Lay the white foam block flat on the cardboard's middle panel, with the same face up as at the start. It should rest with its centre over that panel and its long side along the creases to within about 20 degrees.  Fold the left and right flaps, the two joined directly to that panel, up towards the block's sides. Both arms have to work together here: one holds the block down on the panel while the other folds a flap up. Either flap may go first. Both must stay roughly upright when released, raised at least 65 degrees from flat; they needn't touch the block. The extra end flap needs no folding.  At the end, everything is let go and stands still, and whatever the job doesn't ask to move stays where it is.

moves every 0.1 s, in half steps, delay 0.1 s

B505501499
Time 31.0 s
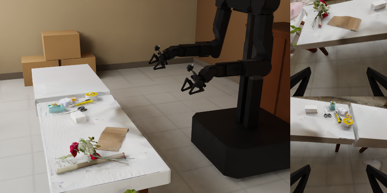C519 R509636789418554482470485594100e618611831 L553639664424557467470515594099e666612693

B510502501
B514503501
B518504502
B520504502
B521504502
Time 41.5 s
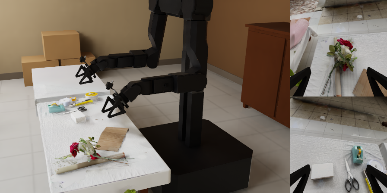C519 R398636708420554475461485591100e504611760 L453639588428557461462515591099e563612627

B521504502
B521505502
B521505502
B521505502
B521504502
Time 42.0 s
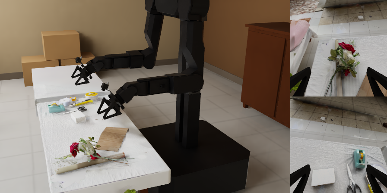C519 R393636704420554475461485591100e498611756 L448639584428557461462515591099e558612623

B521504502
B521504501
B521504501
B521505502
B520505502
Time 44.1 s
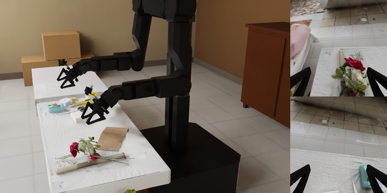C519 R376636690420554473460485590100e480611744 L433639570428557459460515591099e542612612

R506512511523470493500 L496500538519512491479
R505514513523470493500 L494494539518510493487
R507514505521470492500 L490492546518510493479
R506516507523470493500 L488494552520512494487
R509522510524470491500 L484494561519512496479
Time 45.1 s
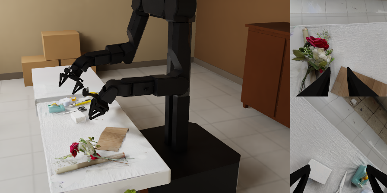C519 R385646691452579462415470544100e465600762 L434646597440580500479484596025e540613615

R511532514522470490500 L478500574520512494484
R512534516525470489500 L480504574523514493491
R507534518526472492500 L484510570524514491491
R509536515524472491500 L488512562522512490500
R511538514524472491500 L487514560522512490500
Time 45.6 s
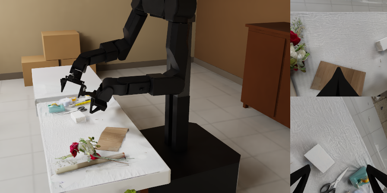C519 R390654693470589467405473513100e455594763 L433648613448583521487468594000e535613619

R508538517524472491500 L485514559522512490500
R506538516525470489500 L485520554522512490500e470496489
R503538519524472491500 L486524557524512491500e471494483
R502538516524472491500 L493534550519514487500
R506540516525472489500 L498538545519512487500
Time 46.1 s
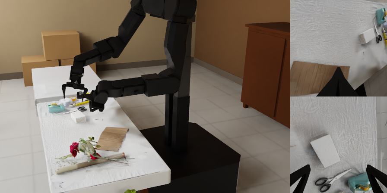C519 R394663694485597478404481481100e445589758 L431653628458580543493450586000e529613619

R504548511525472489500 L494536543521512487500
R504552502522472490500 L494534543521512487500e462490481
R508538497514482493500 L490520533512508492500e470490480
R505532502511490494500 L494516519505508493500
R503532508511490496500 L495512511507504494500
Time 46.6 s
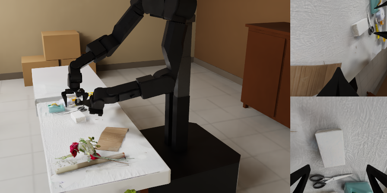C519 R395672695495599491409492459100e436585749 L431659637468575558495438578000e524612617

R500530504511492496500 L494512508506504496500
R502522496506492496500 L493506510505504498500
R501518498505494498500 L494504508505504498500e486492478
R497510503504496500500 L494502504e489492475
R497510501504498500500 L498506495
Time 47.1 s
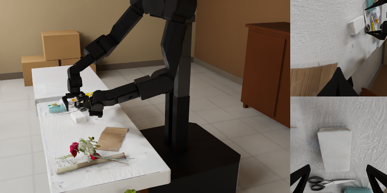C519 R396679697499600497412498452100e433584743 L431661642472572564496433574000e521611616

R496512498504496500500 L499508487497500497500
R497514497 L499506493500502496500
R499514497504496500500 L495504498
R497508501 L493500497
R496502498 L495498498e494494484
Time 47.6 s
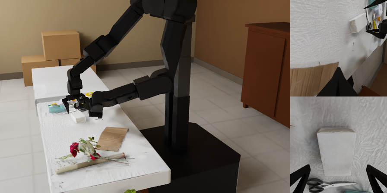C519 R397682697499600499414499450100e432584740 L431663641474573564495433574000e520610614

R495498498 L495498498e494494484
R495498498 L498500490
R495498496 L497500488
R497498497 L499500493
hold
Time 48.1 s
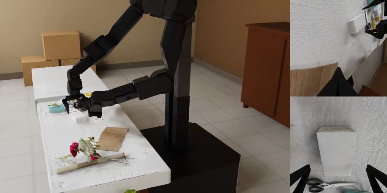C519 R396682697499600500414500449100e432584739 L430663642474572564495433574000e519610613

hold
hold
hold
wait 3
R507512494499498497500
R514522489
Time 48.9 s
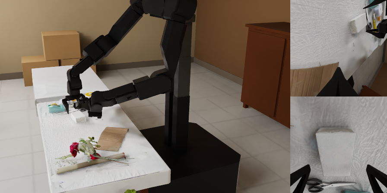C519 R396682697499600500414499449100e432584738 L430663641475573564495433574000e519609612

R515530491501498498500
R510532493
R506532505
R500528509
R495514506503500499495
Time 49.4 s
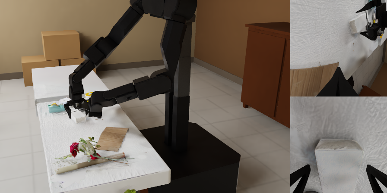C519 R399689694500600499415500447100e432585732 L430663641475573564495433574000e519609612

R495502506503500499495
R494498504502502501490
R497498503500502500490
R497498501500502500490
R497498501500502500490
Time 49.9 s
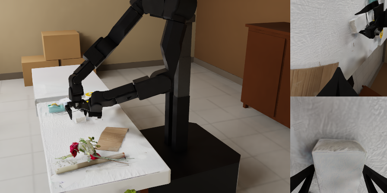C519 R399690695501600500415500447084e432585729 L430663641475573564495433574000e519609612

R497498501500500500490
R497500501500500500490
R497498501500500500490
R500500500500500500490
R500500500500500500490
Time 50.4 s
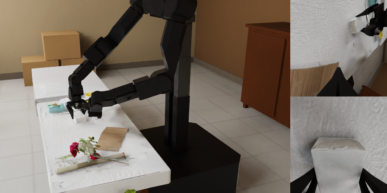C519 R398690695500600500415501447064e432585729 L430663641475573564495433574000e519609612

R501500498500500500490
R501500498500500500490
R501500498498500499491
R501500498500500500495
R500500500500500500495
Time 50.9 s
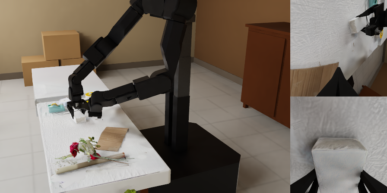C519 R398690695501600500415501447059e432585729 L430663641475573564495433574000e519609612

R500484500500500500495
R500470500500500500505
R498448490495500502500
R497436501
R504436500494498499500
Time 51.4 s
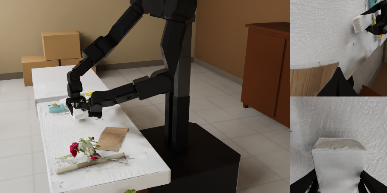C519 R397683695500600502415501448059e431584734 L430663641475573564495433574000e519609612

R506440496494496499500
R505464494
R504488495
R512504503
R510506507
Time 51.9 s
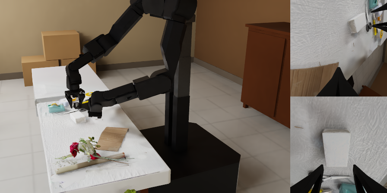C519 R397673694500600500415500447052e432583742 L430663641475573564495433574000e519609612

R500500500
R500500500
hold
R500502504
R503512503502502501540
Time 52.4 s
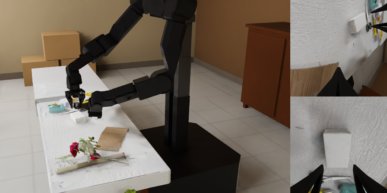C519 R397673694500600499416500446052e432583742 L430663641475573564495433574000e519609612

R505522504502502501540
R507534503503502499530
R511542500503502499510
R512548499
R507546503
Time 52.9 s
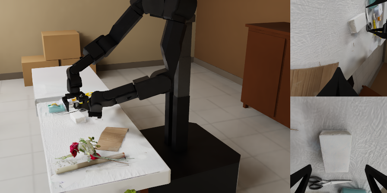C519 R397677694499600499415499448095e432584740 L430663641475573564495433574000e519609612

R508536508
R501526507
R495520502
R496518500
R498516499
